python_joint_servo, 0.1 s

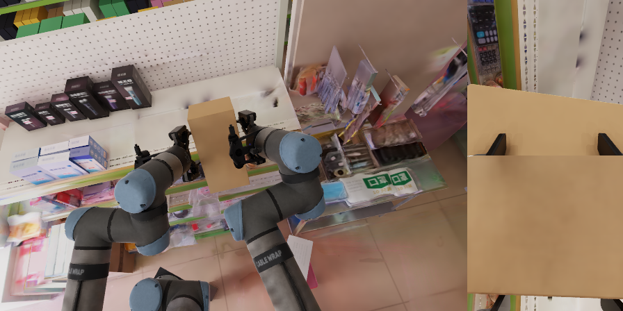R joints -41 -100 -78 -47 99 -82, 541 187 187, 33 63 -70, 58 45 68, 88. L joints -67 -58 -113 -54 80 -102, 454 298 185, 71 12 -69, 58 46 68, 88. Camera 190 -21 868, 37 26 -89, 43 -90 -9
right.servo_j([-0.713, -1.745, -1.364, -0.826, 1.728, -1.433])
right.gripper.move(0.088)
left.servo_j([-1.173, -1.005, -1.967, -0.943, 1.404, -1.780])
left.gripper.move(0.088)

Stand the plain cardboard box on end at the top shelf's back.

right.servo_j([-0.690, -1.773, -1.306, -0.830, 1.714, -1.428])
left.servo_j([-1.127, -1.015, -1.938, -0.937, 1.365, -1.740])
